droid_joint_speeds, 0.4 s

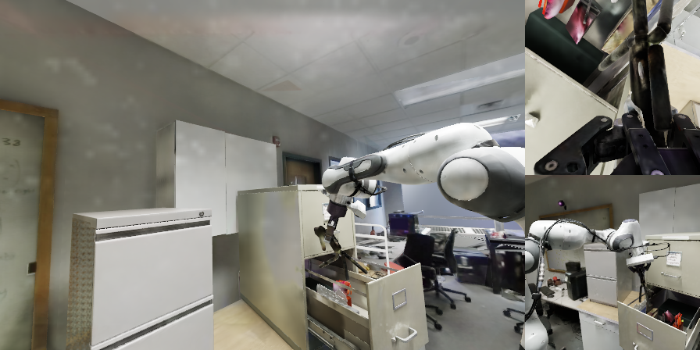R joints -12 -7 -18 -105 9 120 -59, 547 -296 539, 40 -4 -92, -37 91 -20, 24. Camera 53 510 729, 74 -67 10, -67 -74 -3

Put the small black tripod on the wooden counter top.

[0.08, -0.10, 0.23, -0.03, -0.16, -0.02, 0.59, 1.00]
